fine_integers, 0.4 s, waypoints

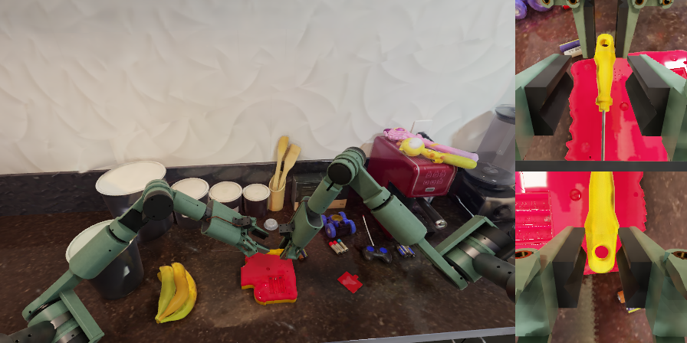R 598 -80 98, 17 31 -94, 99 -1 17, 20. L 594 -18 139, 13 -74 -66, -98 -1 -18, 35. Base. Camera 98 -2 690, 85 0 -53, -1 -100 -1
59759,-8040,9785,-21029,-21347,-5210,2017,59446,-1788,13931,17155,-18428,9505,3508,0,0,0

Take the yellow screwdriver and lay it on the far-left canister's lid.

59747,-8025,9772,-21023,-21351,-5210,0,59730,-3346,10335,17290,-18368,9514,3402,0,0,-3
